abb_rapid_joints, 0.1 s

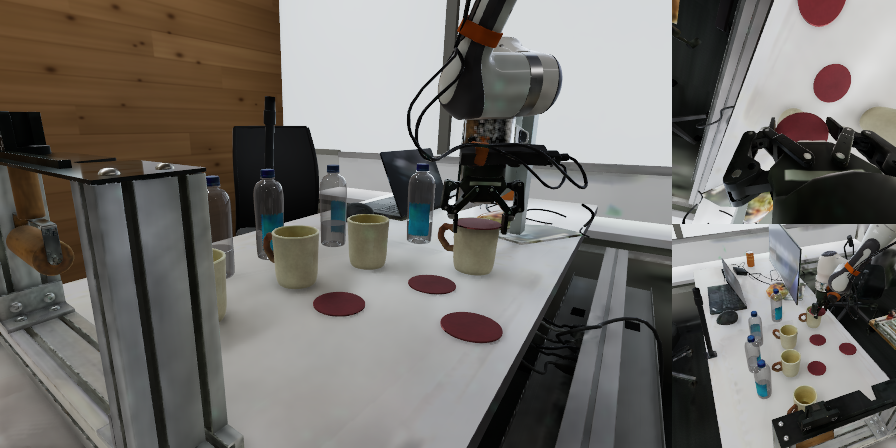R joints -27 16 -13 -134 6 152 17, 392 -340 94, -1 0 -100, 89 46 -1, 88. Camera 169 416 303, 59 -77 -25, -79 -61 0
MoveAbsJ [-27.2,15.9,-13.0,-134.4,6.5,151.5,17.2], vmax, fine, tool0;
g_MoveTo 88.2;

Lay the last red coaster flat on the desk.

MoveAbsJ [-27.2,15.4,-13.0,-134.7,6.5,151.6,17.1], vmax, fine, tool0;
g_MoveTo 88.6;
